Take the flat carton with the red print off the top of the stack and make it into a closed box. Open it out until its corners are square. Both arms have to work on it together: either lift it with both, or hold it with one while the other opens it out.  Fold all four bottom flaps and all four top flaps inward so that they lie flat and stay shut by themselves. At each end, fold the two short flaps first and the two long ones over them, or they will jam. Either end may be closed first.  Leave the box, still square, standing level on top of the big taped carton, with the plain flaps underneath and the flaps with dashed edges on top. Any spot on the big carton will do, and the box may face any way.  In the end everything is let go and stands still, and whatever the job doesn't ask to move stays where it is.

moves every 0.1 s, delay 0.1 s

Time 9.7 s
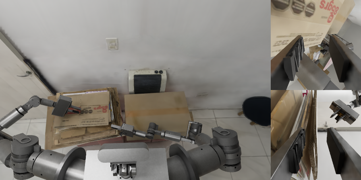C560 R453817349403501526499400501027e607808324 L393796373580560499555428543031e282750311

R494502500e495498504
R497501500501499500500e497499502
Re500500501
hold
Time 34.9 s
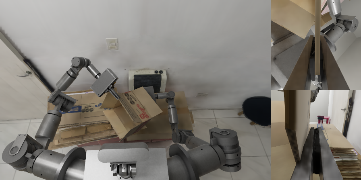C560 R495782387401500487487500599000e577800320 L475724363568526432568443546002e368743373

R500492465e502512469
R494490470e500508474
R489491475
R492494487
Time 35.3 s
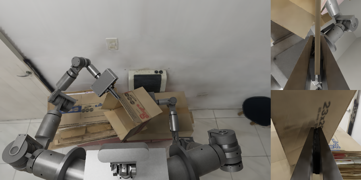C560 R493777375401500488488500599000e576804310 L475724363568526432568443546002e368743373

R498499496
hold
hold
R524498509
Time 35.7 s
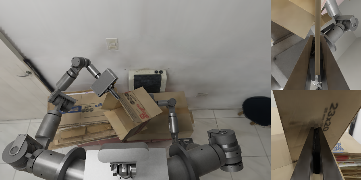C560 R492777374401500487487500599000e576804309 L475724363568526432568443546002e368743373

R548497517
R557497521
R557497521
R555490520
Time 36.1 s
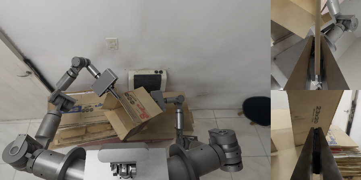C560 R514776382401500487487500599000e587805317 L475724363568526432568443546002e368743373

R553482519e536499525
R538464512e526495526
R523450505
R516443502
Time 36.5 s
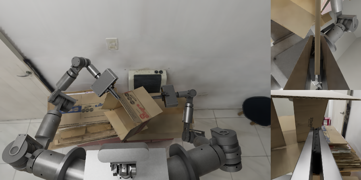C560 R531761387401500487487501599000e595802329 L475724363568526432568443546002e368743373

R513441501
R509441499
R507442497e504479533
R483465485e494493509
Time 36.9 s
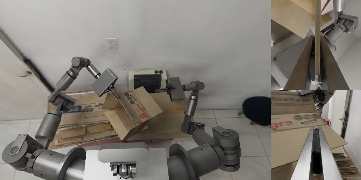C560 R535736387401500487487501599000e593796339 L475724363568526432568443546002e368743373

R459489473
R464516476
R478536485
R492549494
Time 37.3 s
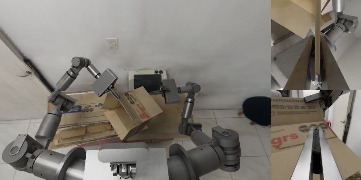C560 R522740378401500488488500599000e590799333 L475724363568526431568443546002e368743373

R501554499
R492552494e514519463
R481548487e508517460
R473537481
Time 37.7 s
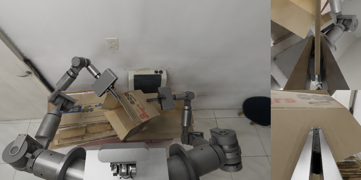C560 R519760376401500488488500599000e593806320 L475724363568526432568443546002e368743373

R467526478
R467513478
R468503479
R482500488
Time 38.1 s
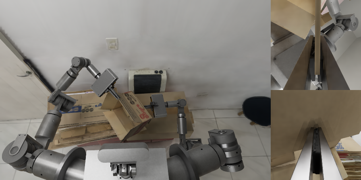C560 R504769366401500488488500599000e590809308 L475724363568526432568443546002e368743373

R496500496
R518517511500501499500
R536533522500501498500
R540541525e538505510
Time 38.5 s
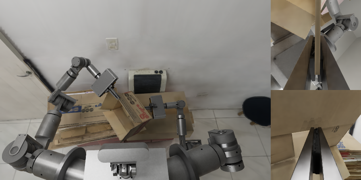C560 R508773368401501488488500599000e591809306 L475724363568526431568443546002e368743373

R538543524500500498500e537504510
R525552515
R512558508
R503562501
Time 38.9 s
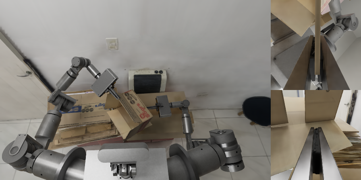C560 R521797377401503488488500599000e603811308 L475724363568526431568443546002e368743373

R498562498
R480548486
R463534476e489503478
R453521469e483502474
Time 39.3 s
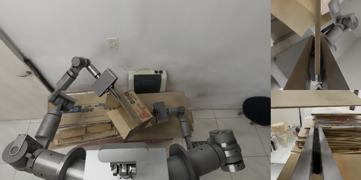C560 R516817373401503488488500599000e603812303 L475724363568526431568443546002e368743373

R449513466
R473488482
R498465497
R513455509
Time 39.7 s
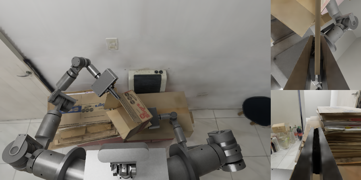C560 R502814364401503488488501599000e597812296 L475724363568526431568443546002e368743373

R521452514
R512450508
R501450501e503499512
R486462491e497499504
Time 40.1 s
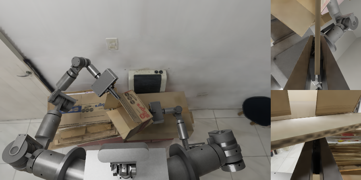C560 R507795367401503488488501599000e598812299 L475724363568526431568443546002e368743373

R474475484
R471487482
R473497483
R485500490
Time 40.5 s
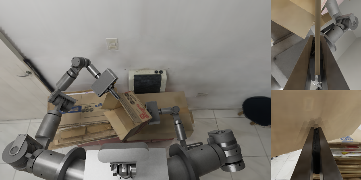C560 R496786360401503488488500599000e594811297 L475724363568526431568443546002e368743373

R496500497
hold
hold
hold
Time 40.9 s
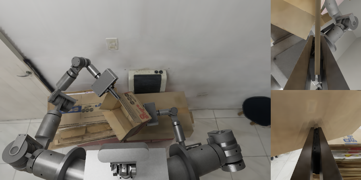C560 R495786359401503488488500599000e593811297 L475724363568526431568443546002e368743373

R519499511
R538497523
R545498528500501501500
R545498528
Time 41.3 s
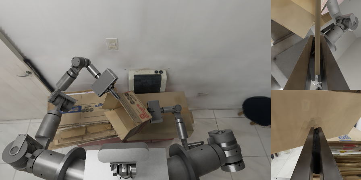C560 R505786365401503488488500599000e598812301 L475724363568526431568443546002e368743372

R547500523500501498500 L509514497495493503499
R549502519500501495500 L518527494490486506499
R550504514500502491500e544497517 L519532493488484507499
R551505511501502488500e549496515 L519532493488484507499
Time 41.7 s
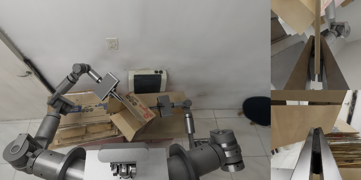C560 R525786375401507489489501599000e610811310 L481731361576523439563452560002e364750370

R552506509501502487500 L519533492488484507499
R552505510501503488500 L519533492488485507499
R552505510501502488500 L519533492488485507499
R552505510500502488500 L519532492488484507499
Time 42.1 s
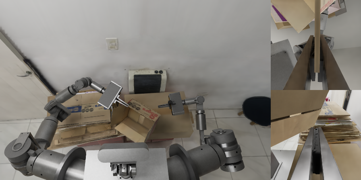C560 R547788379404525492492501600000e629808316 L490744359587521455549471582002e357761364

R551505510501503488500 L519532492488485507499
R551506509501502488500e544484507 L519532492488485507499
R545513508500502488500e540484505 L519532492489484507499
R538519508500502487500 L519532491489485506499
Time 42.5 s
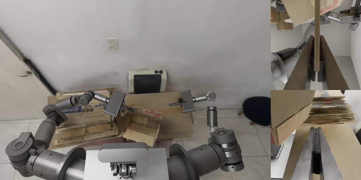C560 R570792384411544496496501600000e646802320 L500759357594524476526494596002e358772355

R524524506501501489500 L519533490488485506499
R513528505501501490500 L519533490488485507499
R504528503500500492500 L519536500484483505499e600590370
R499525502500500494500 L518534503486486503499e567537410
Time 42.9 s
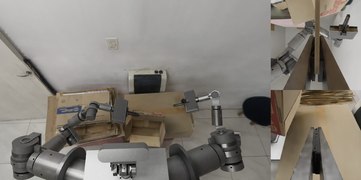C560 R577802386418556497497500600000e652800320 L507772355595531491506508599002e376795333

R496523502499500495500 L510525517493493502499
R496523501499500495500 L503519529
R495523501500500495500 L498514539e509494509
R495523501500500495500 L496510541e512492511
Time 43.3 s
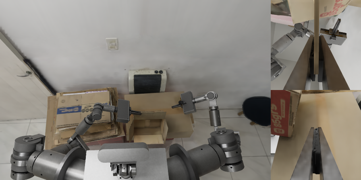C560 R575814387423564498497500600000e651800320 L509784367595532497497518598002e391802319

R495523501500500495500 L497508541
R495524501500500495500 L496512543
R495524501500500496500e501500499 L495516543
R495523501500499496500e501500500 L495518542
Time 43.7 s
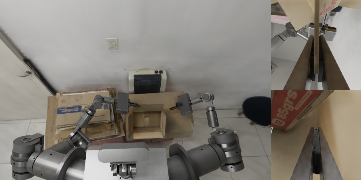C560 R573824388428569498498500600000e650801319 L507788385595531497497517598002e392797326

R498513500500499497500 L495522539
R499502500 L495524538
L496525535
L497525533
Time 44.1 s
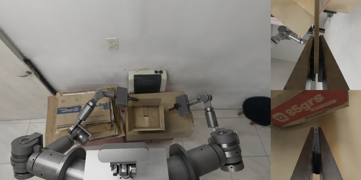C560 R572827388429571497497500600000e651801319 L505797399595532497497518598002e392792334

L499525528
L500524523
L500522518
L500519514
